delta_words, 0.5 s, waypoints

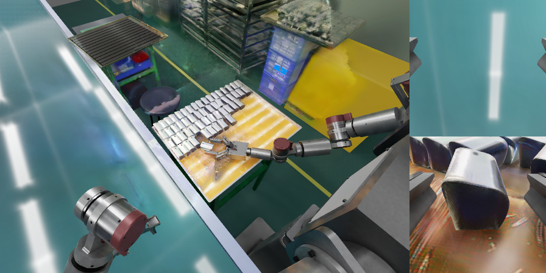R 18 848 564, -93 21 31, 31 0 95, 67. L -208 706 103, -2 100 -3, 79 3 61, 83. Camera 865, 0 80 59, 100 0 0

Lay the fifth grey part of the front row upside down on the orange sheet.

R left 1 down 3 near 2 tipaway 1 ccw 1 tipleft 1 close 11
